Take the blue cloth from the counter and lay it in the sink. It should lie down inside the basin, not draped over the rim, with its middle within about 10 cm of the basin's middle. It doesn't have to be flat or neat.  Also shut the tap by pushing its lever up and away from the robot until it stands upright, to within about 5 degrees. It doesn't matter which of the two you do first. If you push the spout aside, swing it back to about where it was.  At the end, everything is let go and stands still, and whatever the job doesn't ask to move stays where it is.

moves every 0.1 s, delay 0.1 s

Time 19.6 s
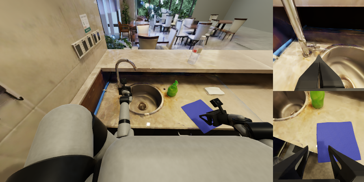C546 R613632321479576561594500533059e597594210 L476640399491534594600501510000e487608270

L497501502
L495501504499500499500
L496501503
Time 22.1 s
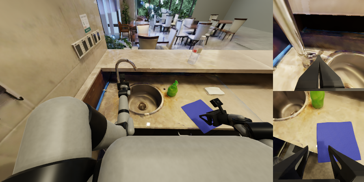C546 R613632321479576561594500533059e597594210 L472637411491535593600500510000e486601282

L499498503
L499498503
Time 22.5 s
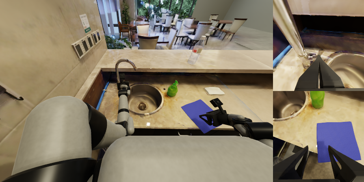C546 R613632321479576561594500533059e597594210 L472637412491535593600500510000e486601283

L499499503
L499499503
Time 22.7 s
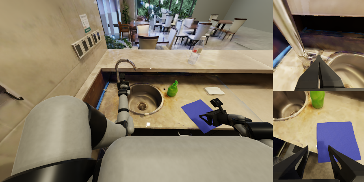C546 R613632321479576561594500533059e597594210 L472637412491535593600500510000e486600283

L500499503
L500499503
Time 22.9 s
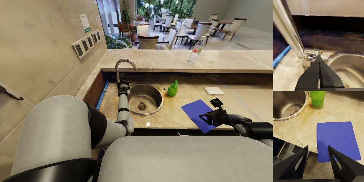C546 R613632321479576561594500533059e597594210 L472637412491535593600500510000e486600284

L500499503
L499498503
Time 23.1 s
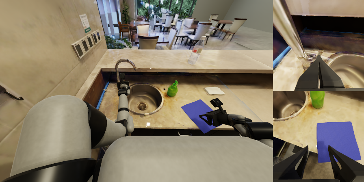C546 R613632321479576561594500533059e597594210 L471637413491535593600500510000e486600285

L499498502
L499499502
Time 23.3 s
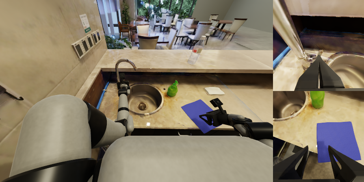C546 R613632321479576561594500533059e597594210 L471637413491535593600500510000e486599285

L499499503
L499499503
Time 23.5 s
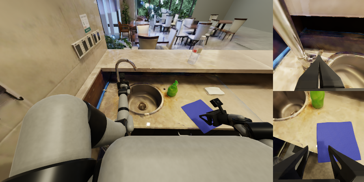C546 R613632321479576561594500533059e597594210 L471637413491535593600500510000e486599285

L500500500
L500500500
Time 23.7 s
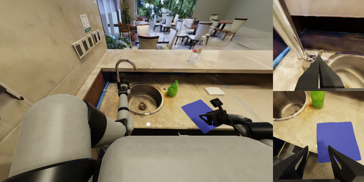C546 R613632321479576561594500533059e597594210 L472637413491535593600500510000e486599285

L500500499
L500500498
L501500497
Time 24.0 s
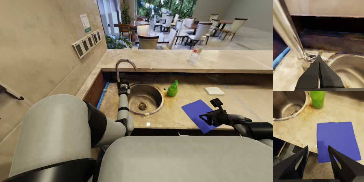C546 R613632321479576561594500533059e597594210 L472637413491535593600500510000e486599285

L501498499
L501502499
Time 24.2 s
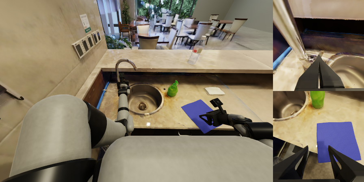C546 R613632321479576561594500533059e597594210 L471636413490534594599500510000e486599285

L501504498
L501503499
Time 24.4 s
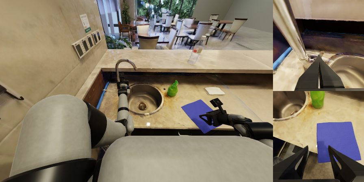C546 R613632321479576561594500533059e597594210 L471636413490534594599500510000e486600284

R500504502 L503503489
R499509504 L506502479
R499515506 L509503464
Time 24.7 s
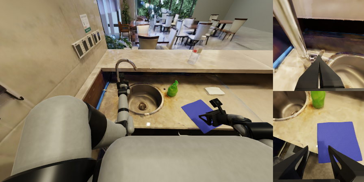C546 R611634321476576560594502534059e597594210 L472635410490534594599499511000e487602280

R502517509500500498500 L509507453499501500500
R501521510 L502506442499503501500
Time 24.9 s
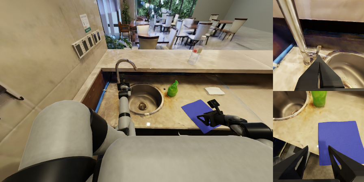C546 R610639323477577560594502534059e597595212 L474634399491533594600499510000e488609269

R501513507e500504507 L498509461498503501500e491517461
R503504503e499503503 L498509483e487507485
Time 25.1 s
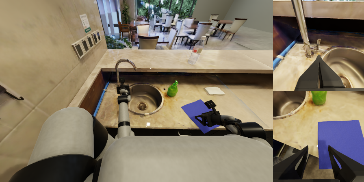C546 R610642324477577559594502535059e598595212 L473635392492534594600500508000e487611263

R502508507 L501501474499503500500
R500518510 L499490454500505501500
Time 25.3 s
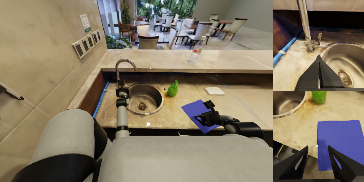C546 R610642325477577560594500535059e598596213 L473635390494534594600500507000e485613257

R499524510 L493494439500506501500
R502519509 L494507443497507501500
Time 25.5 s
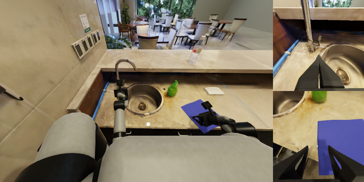C546 R609648326477577560594502534059e598597215 L471630378496532595600501504000e483615247

R502514509 L497506451497506500500
R502510507 L497500466499505500500
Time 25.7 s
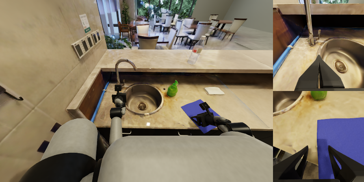C546 R609651328477577560594502534059e598597216 L472633368501535594600500498000e481615238

R503508506 L496498477500503500500
R503503504 L497501488
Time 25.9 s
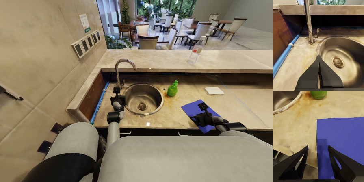C546 R609653329477577560594502534059e598597218 L471631363503534594600501496000e480615232

R503501502 L501502494
R502499501
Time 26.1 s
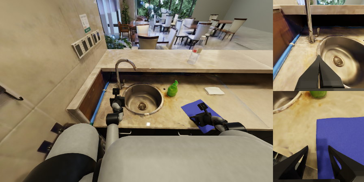C546 R609654329477577560594502534059e598598218 L471631363503534594600501496000e480615232

R503499501
R502499501
R502499501
hold
